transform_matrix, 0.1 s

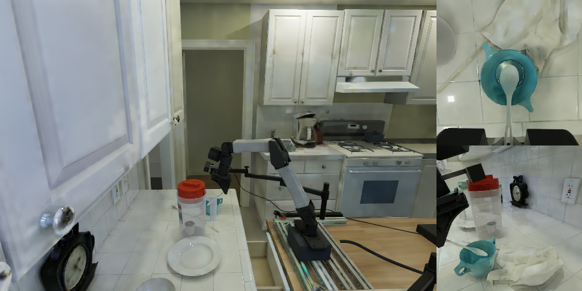R 361 -211 332, 25 0 -97, -11 -99 -3, 9. Camera 464 861 871, -6 -96 -26, -100 6 0
matrix: 0.963 -0.106 0.247 0.361 -0.111 -0.994 0.005 -0.211 0.245 -0.032 -0.969 0.332; gripper: 0.009

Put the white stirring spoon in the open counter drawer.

matrix: 0.950 -0.096 0.296 0.355 -0.094 -0.995 -0.022 -0.214 0.297 -0.007 -0.955 0.386; gripper: 0.005
